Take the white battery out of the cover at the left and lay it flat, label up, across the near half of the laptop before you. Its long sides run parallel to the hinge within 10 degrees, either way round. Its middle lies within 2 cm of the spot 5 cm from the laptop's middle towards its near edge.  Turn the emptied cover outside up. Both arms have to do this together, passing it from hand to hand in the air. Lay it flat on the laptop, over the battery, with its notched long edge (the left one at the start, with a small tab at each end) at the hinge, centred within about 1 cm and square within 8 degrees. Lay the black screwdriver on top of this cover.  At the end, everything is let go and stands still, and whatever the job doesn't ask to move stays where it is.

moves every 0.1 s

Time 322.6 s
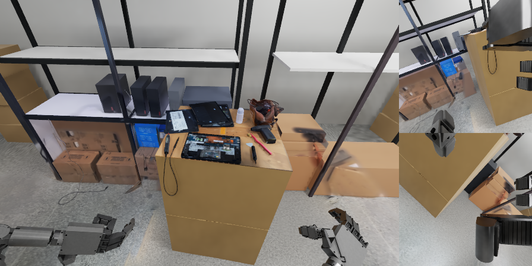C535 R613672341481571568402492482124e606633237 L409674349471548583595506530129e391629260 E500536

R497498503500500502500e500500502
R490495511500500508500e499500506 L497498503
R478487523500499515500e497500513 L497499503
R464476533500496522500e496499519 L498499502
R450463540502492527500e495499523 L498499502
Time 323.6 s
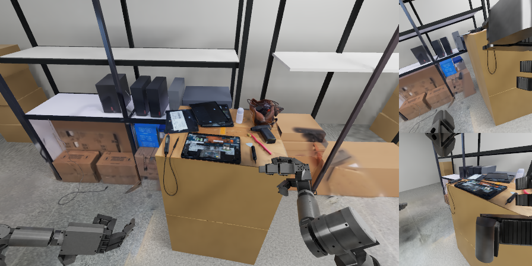C535 R561619367415520550451434443124e602630259 L410674349471548583595506530129e391629260 E500536

R445413489512478519500e496494519
R461432485509482513500e497495514
R478461489506489507500e498497508
R491487495502496503500e499499502
R498500498
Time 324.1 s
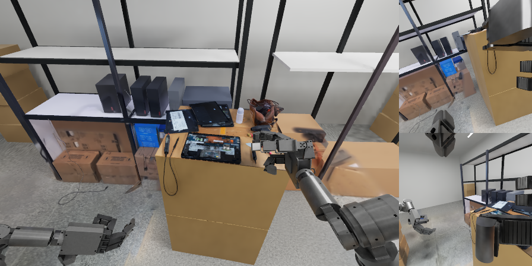C535 R547594363405499531477436427124e600628265 L410674349471548583595506530129e390629260 E500536

R500502499
R500503499
R499503499
R499503500
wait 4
L498500500e498500500
L493499501498497499500e495499500
L487496504497494498500e490499499
L481494506496493498500e484497500
L476492506494491497500e480496500
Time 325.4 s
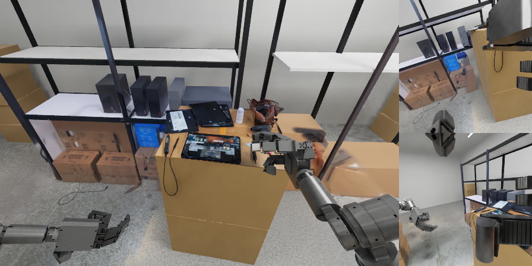C535 R546594363405499531477436427124e600628265 L403672350465554576592505539129e385628260 E500536

L472489507494489496500e476494499
L470486507493488494500e473492499
L468484506491486493500e471490500
L467481505490486492500e470488499
L468478505490486490500e468485500
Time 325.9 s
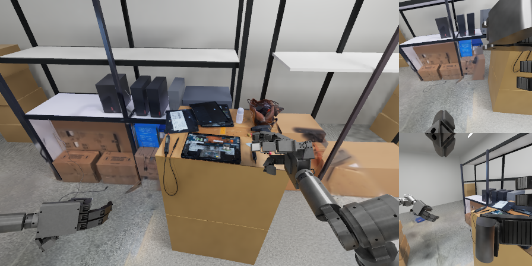C535 R546594363405499531477436427124e600628265 L386663353456572554580503560129e370623259 E500536

L469475504489485489500e468483499
L471473503489486488500e469482499
L473471502489486487500e470480499
L477469501489486486500e472479498
L479468501490488486500e474479499
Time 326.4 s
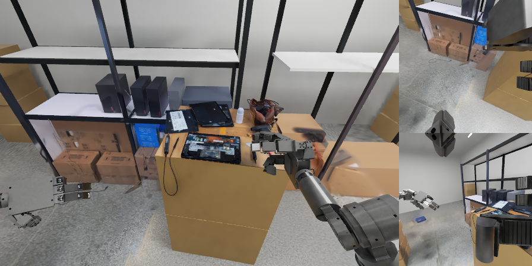C535 R546594363405499531477436427124e600628265 L372648355467591524561501579129e354613259 E500536

L482468500490489487500e477478500
L485468500490490487500e479479499
L488471500492491488500e482481500
L490474500493493490500e486483499
L492478500494495491500e489486501
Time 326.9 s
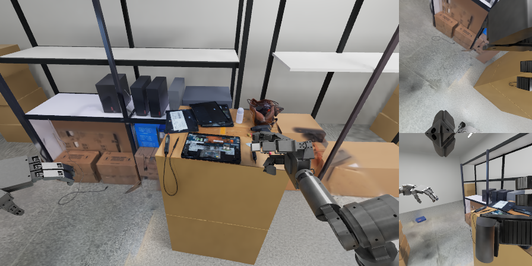C535 R546594363405499531477436427124e600628265 L366633354486599503547504588129e345603259 E500536

L494484500496496494500e492490500
L497491500498498497500e495494499
L499497500e498498499
hold
hold
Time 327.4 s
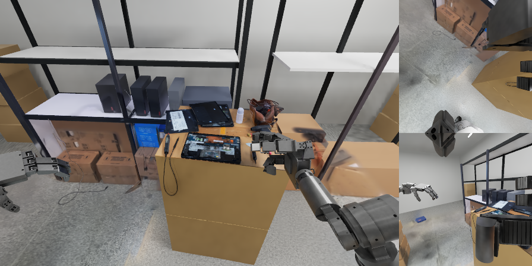C535 R546594363405499531477436427124e600628265 L364629354490600499545505589129e342600260 E500536

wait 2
B505502496
B509503491
B514505488
B517506485
B519507483
B519507482
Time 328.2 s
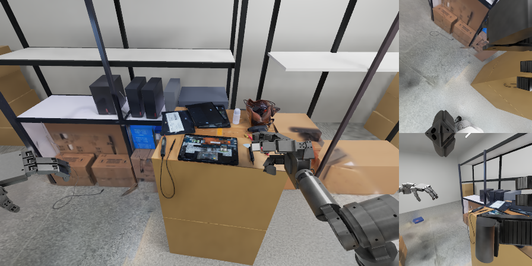C536 R546595363405499530478436427124e601629265 L364630353490600499544505590129e343601258 E500536

B519507482
B519507482
B519507482
B519507482
B519507483
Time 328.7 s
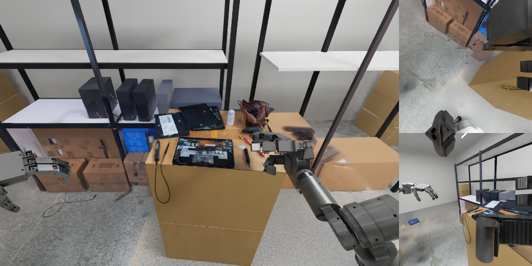C534 R547593364404499529478436426124e603627267 L365628353490600499543505590129e345599257 E500536

B519507482
B519507482
B518507482
B518507482
B518507482
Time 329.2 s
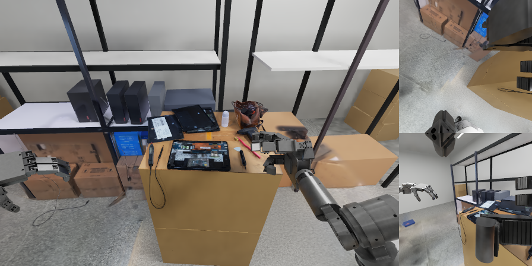C535 R544596362404499529478436427124e600630265 L362631351490600499544505590129e342602256 E500536

B519507482
B519507483
B519508483
B519508482
B519508482
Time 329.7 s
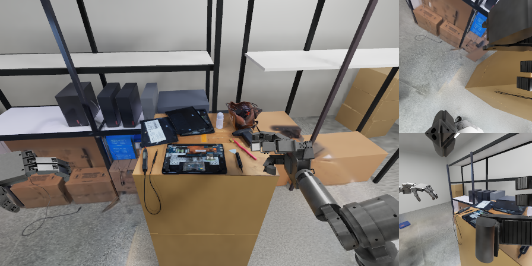C534 R540591365405499531477436427124e593626266 L358627358490600500545505589129e335598262 E500536

B518507482
B518507482
B518507482
B518507482
B519507482
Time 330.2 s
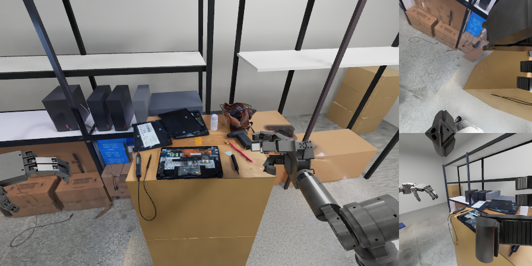C536 R546594363404499529478436427124e601629266 L364630352490600499543505590129e344600256 E500536

B519507482
B519507482
B519507482
B518507482
B518507482
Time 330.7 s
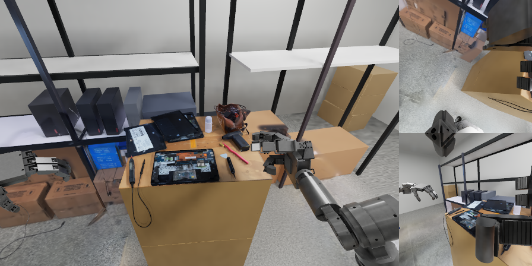C536 R544595363404499529478436426124e600630266 L362631351490600499543505590129e342601256 E500536

B518508482
B518508482
B519508483
B519507483
B519507482
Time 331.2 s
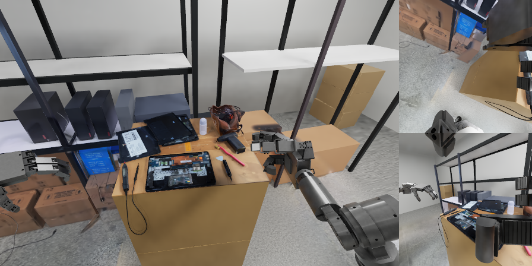C535 R543594360404499529478436427124e598629263 L361630349490600499544505590129e341601254 E500536

B519507482
B518507482
B518507482
B518507482
B518507482
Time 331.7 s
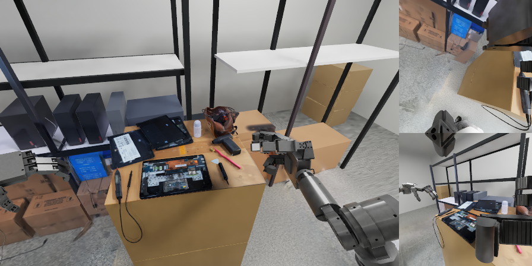C535 R544596364405499530478436427124e599631266 L362631354490600499544505590129e341602259 E500536

B518508482
B519508482
B519508482
B519507483
B518507482
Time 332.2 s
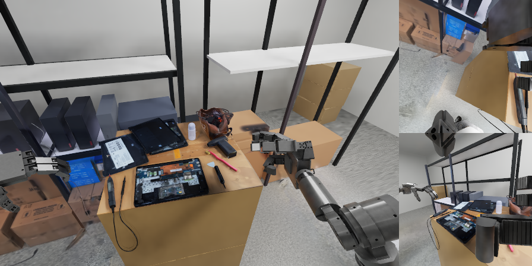C535 R544596364404499529478436426124e599631267 L362632352490600499543505590129e342602257 E500536

B518507482
B518507482
B519507482
B519506482
B519506482
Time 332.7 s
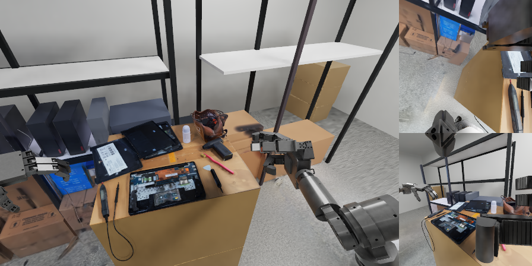C535 R546591365405499530478436427124e600626267 L364627355490600499544505590129e342598260 E500536

B519506482
B519505482
B519505482
B519505482
B519505483
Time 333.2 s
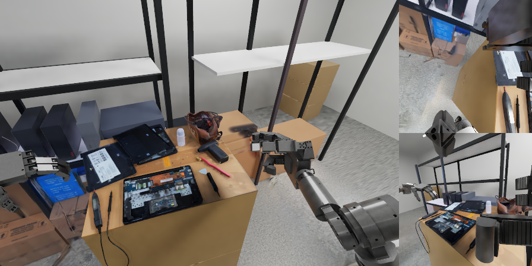C536 R545594363405499530478436427124e600629266 L363630353490600499544505590129e342601258 E500536

B519505483
B519505482
B519505482
B519505482
B520505482
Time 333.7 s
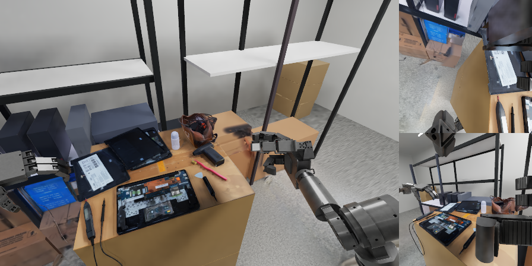C536 R544596363404499529478436427124e599631266 L362631353490600499544505590129e342602257 E500536

B520505482
B520505482
B519505482
B519505482
B519505482
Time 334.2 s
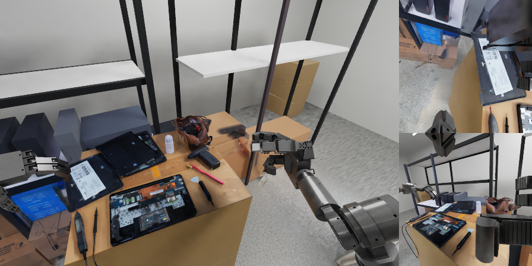C536 R544598362405499532476436427124e597632264 L362633356490600500546505589129e339604261 E500536

B519505483
B520505483
B520505482
B520505482
B519505482
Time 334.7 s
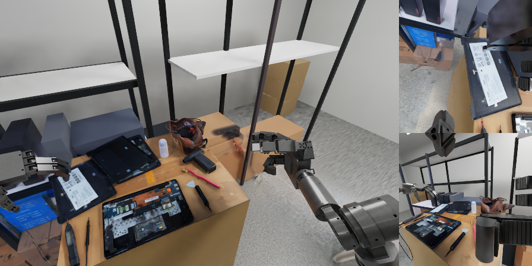C536 R546599359404499529478436427124e601633261 L364634348490600499544505590129e344605253 E500536

B519505482
B519505482
B519505482
B519505482
B519506482
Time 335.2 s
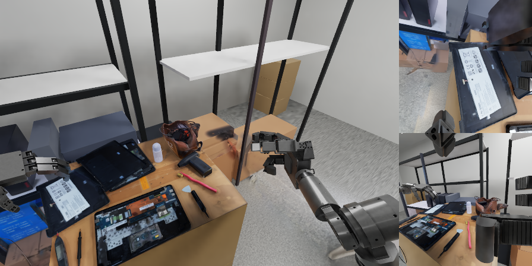C536 R544597361405499530478436427124e598631263 L362632351490600499544505590129e341603256 E500536

B520506482
B520506483
B520505483
B515504487
B510502492
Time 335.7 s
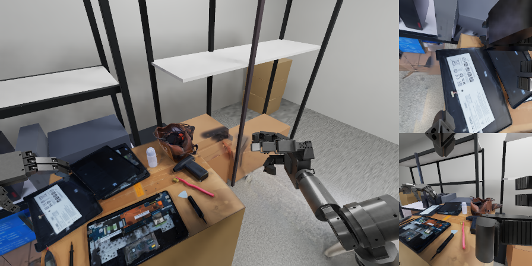C536 R548595363405499530478436427124e603630266 L366631353490600499544505590129e345601258 E500536

B505501495
hold
hold
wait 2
L500506501500500500486
L500512502500499500486
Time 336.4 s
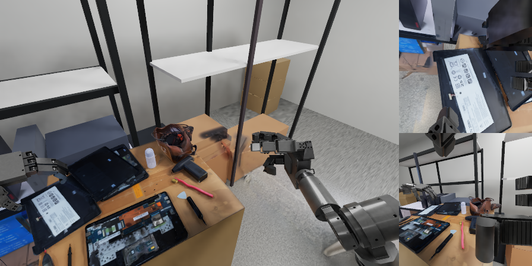C536 R548595363404499530478436427124e603630266 L366632353491600499544505590113e345602258 E500536

L500513502
L500514501
L500510501
L500509501500500500491
L500511501500500500491
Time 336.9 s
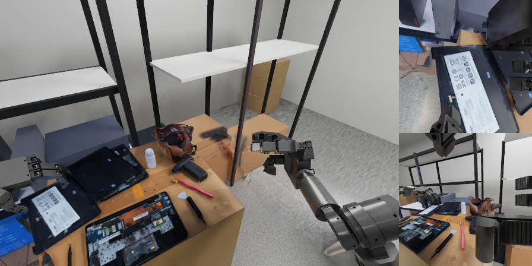C536 R548595363404499530478436427124e603630266 L366638354491600499543505590103e348604258 E500536

L500511501
L500509501
L500508501
L500508501
L500506501
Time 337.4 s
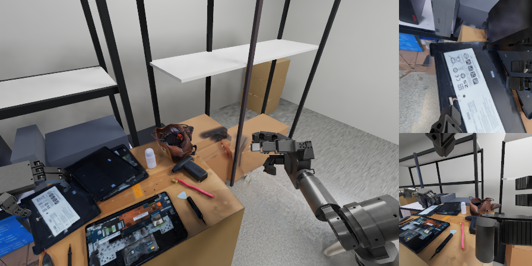C536 R548595363404499530478436427124e603630266 L365643354491600499543505590102e349605260 E500536

L500505501500500499493
L500505501500500500493
L501505500
L500505500
L500505500
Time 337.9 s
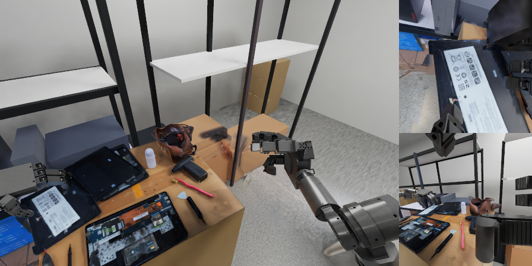C536 R548595363404499530478436427124e603630266 L365645354491600499543505590094e350606260 E500536

L500504501
L500503501
L500503500
L500503500
L500503500
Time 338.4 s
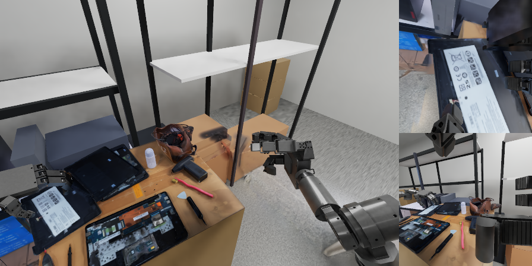C536 R548595363404499530478436427124e603630266 L365647355491600499543505590095e351606261 E500536

L500503500
L500503501
L500502501
L500502500
L500503500
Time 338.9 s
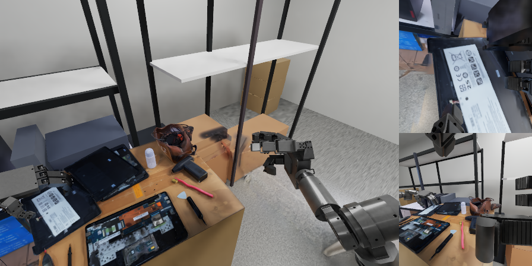C536 R548595363404499530478436427124e603630266 L365648355491600499543505590095e351606262 E500536

L501502500
L501502500
L500503500
L500503501
hold
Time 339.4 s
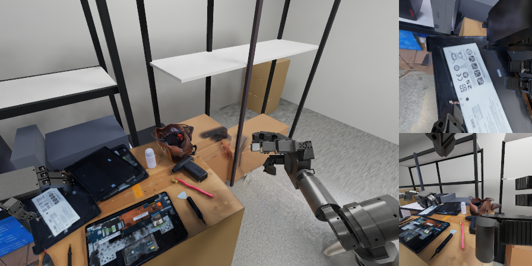C536 R548595363404499530478436427124e603630266 L365650355491600499543505590095e352606262 E500536

hold
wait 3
L500503500501501500500
L499505500
L500506499
L500505499
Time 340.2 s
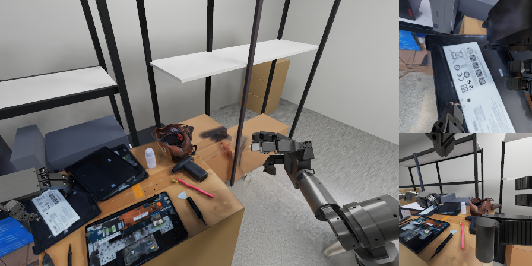C536 R548595363404499530478436427124e603630266 L365652355491600500543504590095e353607263 E500536

L500505500
L500504500500501499500
L500502500
L501502500500500500496
L500504500
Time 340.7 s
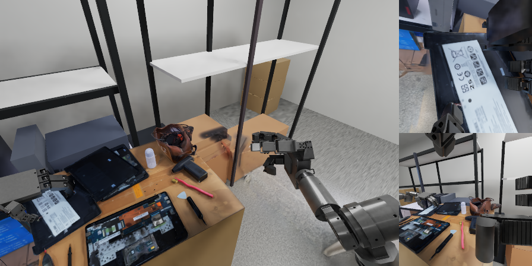C536 R548595363404499530478436427124e603630266 L365653355492600500544504590095e353607265 E500536

L500503500
L500502500
L500503500
L500503500
hold
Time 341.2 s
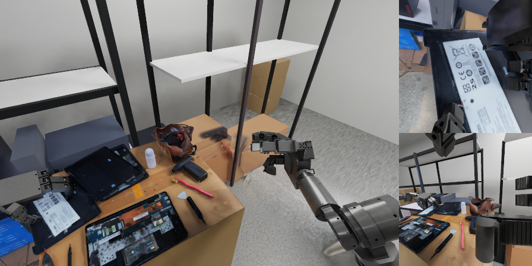C536 R548595363404499530478436427124e603630266 L365655355491600500544504590091e354607265 E500536

L500501500500501500495
L500503500500501500495
L500502500
L500502500
L500503500
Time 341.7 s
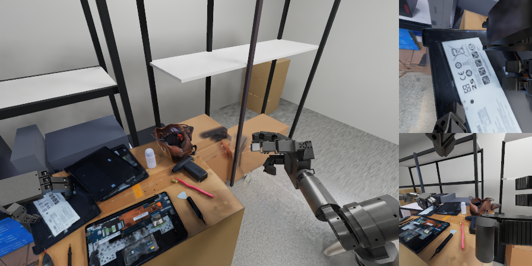C536 R548595363404499530478436427124e603630266 L365655355492600500545503589085e354607266 E500536

L500503500
L500503500
L500503500
L500502500500500500489
L500501500500500499489
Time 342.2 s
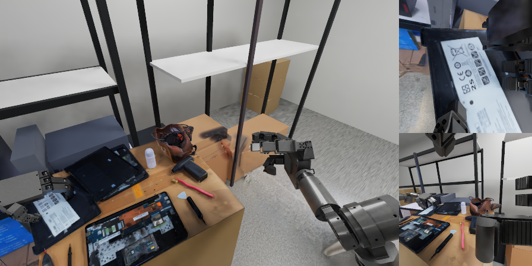C536 R548595363404499530478436427124e603630266 L365656355492600501545503589077e355606267 E500536

L500501500501500499496
hold
L500501499500500500506
L500501499500500500507
L500501500500500500507
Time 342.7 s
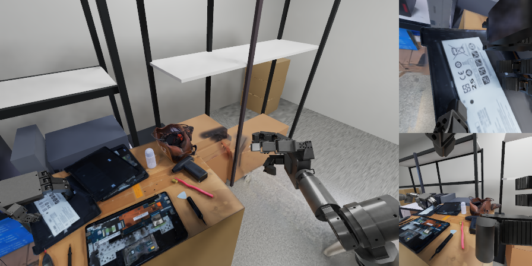C536 R548595363404499530478436427124e603630266 L365656355493600502545502589072e355607267 E500536

L500500500500500500506
L500500500500500500506
L500501500500500500506
L500495500500500500506
L500488500500500500506
L500487499500500500507
